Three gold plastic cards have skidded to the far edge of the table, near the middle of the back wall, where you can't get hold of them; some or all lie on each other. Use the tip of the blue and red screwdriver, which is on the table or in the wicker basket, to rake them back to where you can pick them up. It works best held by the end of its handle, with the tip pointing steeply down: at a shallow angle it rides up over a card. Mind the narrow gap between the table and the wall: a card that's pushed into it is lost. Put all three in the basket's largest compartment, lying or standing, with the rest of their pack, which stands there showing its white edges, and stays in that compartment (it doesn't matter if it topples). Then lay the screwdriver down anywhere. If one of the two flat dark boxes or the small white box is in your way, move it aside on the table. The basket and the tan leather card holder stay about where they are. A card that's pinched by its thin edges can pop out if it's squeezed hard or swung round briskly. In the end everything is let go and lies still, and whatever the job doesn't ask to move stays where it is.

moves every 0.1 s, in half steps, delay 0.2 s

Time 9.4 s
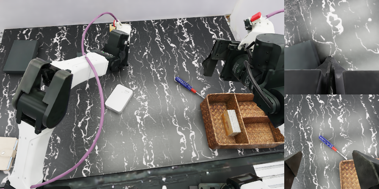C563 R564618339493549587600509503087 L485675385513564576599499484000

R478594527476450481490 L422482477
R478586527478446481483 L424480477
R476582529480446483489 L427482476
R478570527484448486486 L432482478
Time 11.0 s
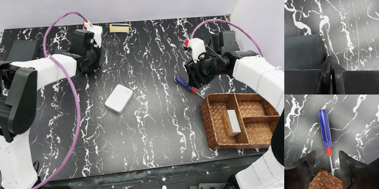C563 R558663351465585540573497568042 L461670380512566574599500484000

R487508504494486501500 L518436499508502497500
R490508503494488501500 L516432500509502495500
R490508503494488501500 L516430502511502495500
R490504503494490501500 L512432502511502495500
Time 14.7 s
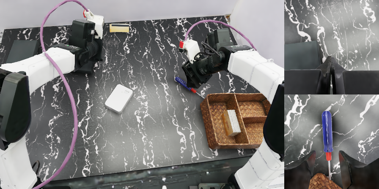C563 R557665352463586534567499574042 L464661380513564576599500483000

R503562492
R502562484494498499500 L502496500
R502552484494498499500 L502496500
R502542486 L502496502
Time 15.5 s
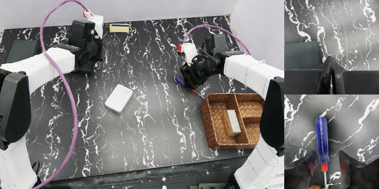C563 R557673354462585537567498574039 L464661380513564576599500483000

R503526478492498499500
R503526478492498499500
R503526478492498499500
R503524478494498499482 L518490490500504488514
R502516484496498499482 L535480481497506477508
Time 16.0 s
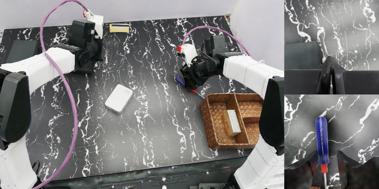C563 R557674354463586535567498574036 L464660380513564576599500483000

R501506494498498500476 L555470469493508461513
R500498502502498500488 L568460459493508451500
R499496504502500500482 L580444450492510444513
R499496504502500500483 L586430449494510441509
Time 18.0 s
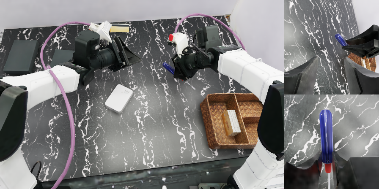C563 R540660358447575541563501578018 L503644360573532560553418478047

R440382538532500529490 L536460491499506476500
R449388535531502526490 L529474494499504482500
R459394533529502524490 L525486495498504486500
R472406526524502519490 L526494504497504490500
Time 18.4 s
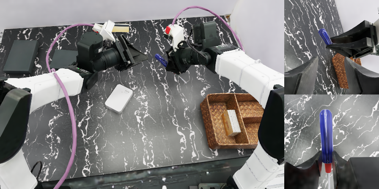C563 R531652362439564546561501579018 L509638358578522559542412477047

R481416520520502515490 L525496510499504494500
R488424516516502512490 L524494513
R490426515517502510490 L524486517
R490426515517502510490 L524482515
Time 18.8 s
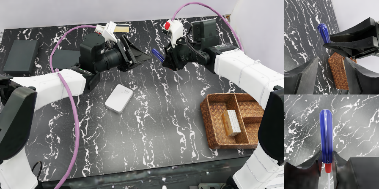C563 R529650363437561548561501579018 L511639359578521558540411478047

R490428515517502510490 L524488515
R492432515517502508490 L522494515
R494452511511502506490 L517498510
R497480506 L513498506
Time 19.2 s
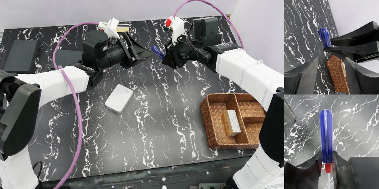C563 R528644365435557551562499579018 L513637362579519558539411476047

R500508500 L510498501
R501522496 L510498501
R501522494 L510498501
R503522494 L508498501
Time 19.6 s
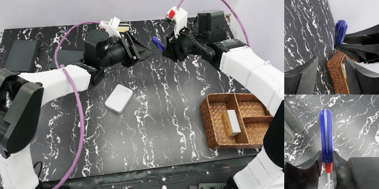C563 R527639366435553554562497578018 L513637362579519558539411476047

R503522496 L508498499
R505522497 L504502499
R505522497 L502504498
R505520497
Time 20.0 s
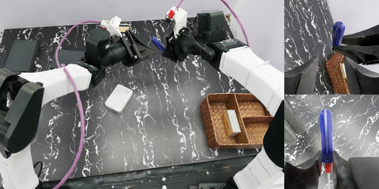C563 R527639366434553554562497579018 L515637362579519558538411476047

R505520497
R505520497
R502516498
R502512498
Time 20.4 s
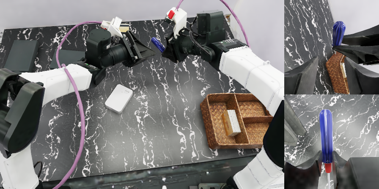C563 R527640365435554553562497579018 L515637362579520557539411477047

R502508498
R502504498
hold
hold
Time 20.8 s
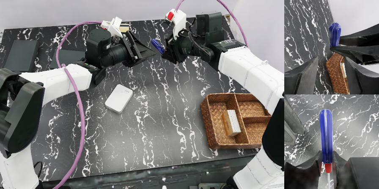C563 R527641365435555553562498578018 L515637362579520557539411477047

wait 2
L510498516500502498500
L520498531498504500500
L529498540
L529504536496506501500
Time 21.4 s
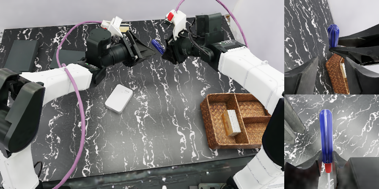C563 R528641365435555553562498578018 L516636364580518558538411476047

L527510524494506501500
L524512517494504501500
L517514506494504501488
L508510499494504501488
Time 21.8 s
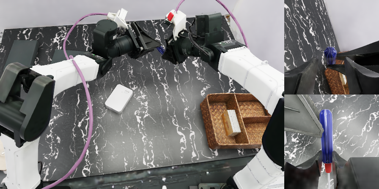C563 R528641365435555553562498578018 L520636371580518557538411476047

L503508496496502501491
L501504496
L501504496
L501502496
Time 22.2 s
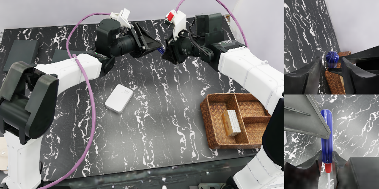C563 R528641365435555553562498578018 L521637372580519557538410477035

L501502496498502500483
L501502496498502500483
L503500496498502500488
R500496502 L500502500
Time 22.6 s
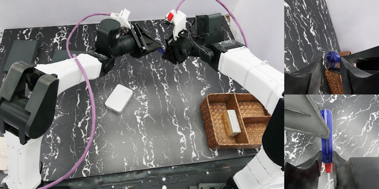C563 R528642365435555553562498578018 L521637371581520556538410477020

R500496502
hold
R500496502 L500502500500500500481
R500496502 L500502500500500500481
R500496502 L500502500500500500482
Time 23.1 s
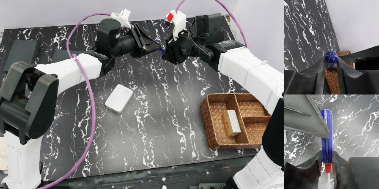C563 R528642365435555553562498578018 L521637371581520556538410478020

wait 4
R500496502502500500514
hold
hold
R500496502502500500489
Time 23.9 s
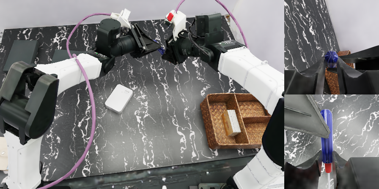C563 R528642365435555553562498578029 L521637371581520556538410478019

R500498502502500500488
R500498502502500500491
L500496500
hold
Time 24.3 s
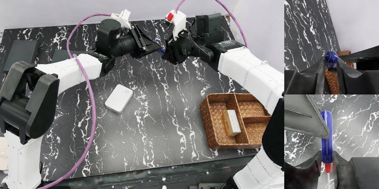C563 R527642365435555553562498578019 L521638371580520556538410478019

hold
R500498500502500500516
R500498500502500500516
R500500500500500500512
R503502496
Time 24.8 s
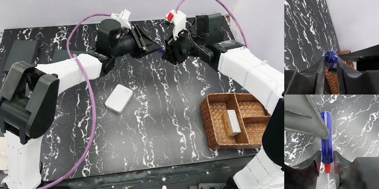C563 R527641366435554553562497578034 L521638371580520556538410478019

R503504494
R503504494
R503504494498500500509
R503504496498500500509
R503504496498500500507
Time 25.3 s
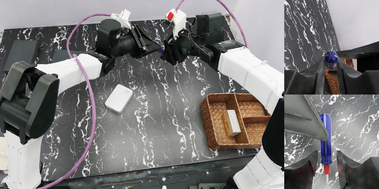C563 R527641366435554554562497578037 L521638371580520556538410478019

hold
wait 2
R512474488 L495496503504500503490
R523448479 L491492509505498505490
R528434476498500500500 L488492511505498505490
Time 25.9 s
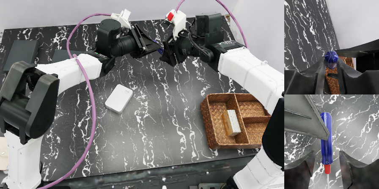C563 R527641365435555553562498578043 L521637371581520556538410478019

R543434478498510500506 L469482532516492514490
R555444481494518497506 L450472552527488522490
R548462489494518497505 L452470552527486522490
R560480488489526494509 L436466568533480527490
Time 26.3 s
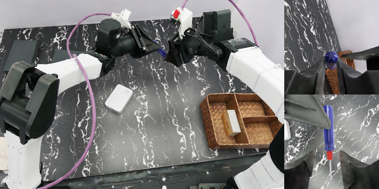C563 R533635360437557554564499577048 L521637372580520556540412474019

R570492490485536492509 L427470573534478531490
R564498493485534494506 L439474560529482526490
R572500490483538492509 L434470568532480529490
R577508484481542491508 L430476571534478531490
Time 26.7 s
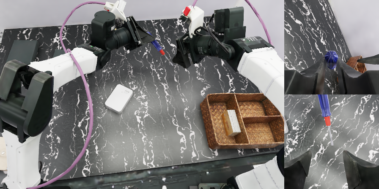C563 R541633358446562557573500569057 L513633381575519564550421464019

R566510487483536494506 L439482560528480528490
R575512484481540493508 L432486567530478530490
R580516479479544491508 L427494573530476532490
R567518481481538493506 L439498562524480528490
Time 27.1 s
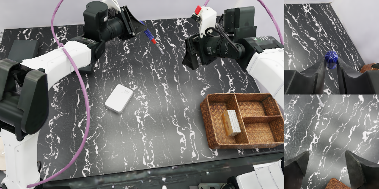C563 R550633356457567560582501557067 L506629388568516571560433457019

R574518478481542491500 L432502569526476530490
R580520477479544491500 L427506573530476532490
R569516481483538494500 L439506564524478530490
R578518479481542491500 L432500571530478530490
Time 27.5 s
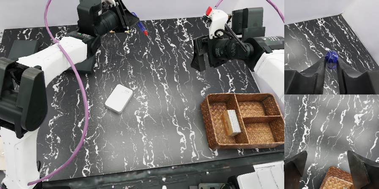C563 R561635353472575561592501540072 L498627397561513578571448453019

R580516477479544491500 L425492574534476531490
R565512481483536492500 L435488564531478526490
R546506486489526494500 L428490569532476529490
R523498497494516497500 L423488574536476529490
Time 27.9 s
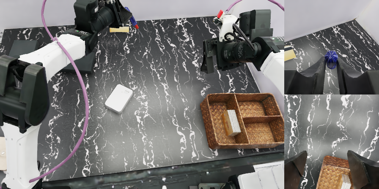C563 R571638349485581557597500525072 L491627405554510583580463452019

R512494502498510500500 L437488564531480524490
R509492505500510500500 L430494569533478527490
R509492507502508500500 L430496567533476527490
R507490509502508500500 L439492558531480524490
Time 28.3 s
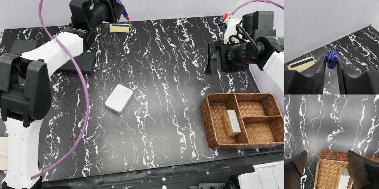C563 R572639348487582555598500522072 L484627413548503588586479454019

R505490509 L444500555527480522490
R503492508 L451504550522482519490
R501496506 L455502548520482515490
L461504537516484512490
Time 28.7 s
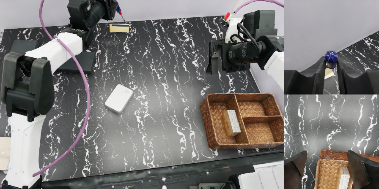C563 R573637349489582557598500519072 L479628419544498590589491456019

R500504502 L468508530511486508490
R500504502 L472508526507488505490
R500506500 L476506525505490505490
R500506500 L477510523506490503490
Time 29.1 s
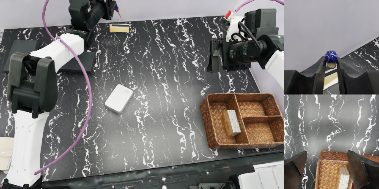C563 R573637349489581557598500519072 L478631422542495591591496458019

R500506500 L479512523504490503490
R500504500 L479516523504490503490
R500506500 L479512523504490503490
R500504500 L477506517504490503490
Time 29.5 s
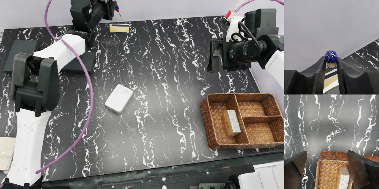C563 R573637349489581557598500519072 L478633424542494591591497458019

R500504500 L476500515504490503490
R500504500 L476496513504490503490
L476494513504490503490
L476496513504490503490
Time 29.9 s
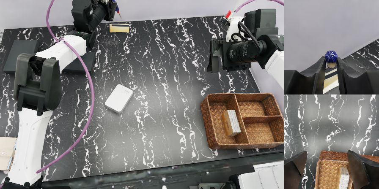C563 R573637349489582557598500518072 L478634424542494591591497458019

L478498511502492502490
L483502508500494502490
L489504505
L498504502
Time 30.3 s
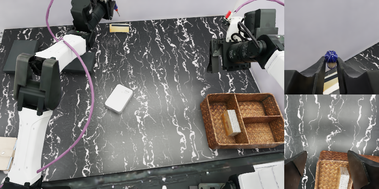C563 R573637349489582557598500518072 L476633426539493592592499461019

L504504501
L506506499
L506506499
L506508497
